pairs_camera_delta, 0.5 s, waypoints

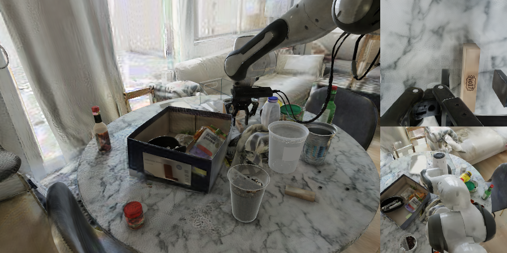R 211 -15 1011, 4 90 44, -100 7 -6, 50. Camera 491, -3 -89 -46

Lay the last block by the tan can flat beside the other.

position x=-2 y=+6 z=+10 rotation rx=+1.0 ry=-0.4 rz=+0.0 grip=-1
